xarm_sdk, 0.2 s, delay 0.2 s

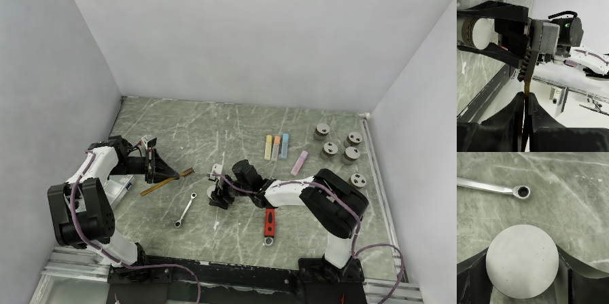R 250 78 32, 15 86 -48, 98 -20 -6, 55. L 260 193 181, 16 -95 -29, 15 -26 95, 6. Camera -109 26 901, 53 0 -85, -1 -100 0
right.set_servo_cartesian([250.4, 78.2, 32.4, -173.2, -60.8, 72.3])
right.set_gripper_position(532)
left.set_servo_cartesian([259.9, 193.3, 181.2, 106.7, 5.8, 11.1])
left.set_gripper_position(59)

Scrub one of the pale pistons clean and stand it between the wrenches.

right.set_servo_cartesian([264.6, 92.0, 27.3, -177.7, -64.7, 73.9])
right.set_gripper_position(138)
left.set_servo_cartesian([251.2, 191.5, 188.7, 105.4, 7.4, 9.1])
left.set_gripper_position(0)
